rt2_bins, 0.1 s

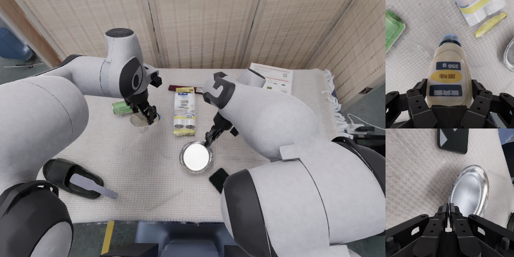R 481 -74 65, -43 43 -79, -55 57 61, 4. L 544 174 170, -22 3 -97, -56 -83 10, 64. Camera 196 -31 861, 40 2 -92, 2 -100 -2

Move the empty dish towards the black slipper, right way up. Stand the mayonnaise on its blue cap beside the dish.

0 128 132 120 129 129 124 255 112 124 125 142 147 131 180
